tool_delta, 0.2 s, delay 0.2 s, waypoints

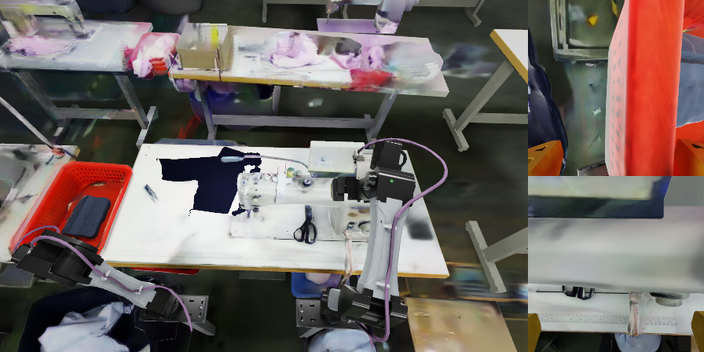R 260 672 404, 0 88 47, 100 1 -1, 93. L -721 995 328, -39 79 47, 8 -48 87, 69. Camera 1306, 0 83 56, 100 0 0

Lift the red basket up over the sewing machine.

L518517511496505503501
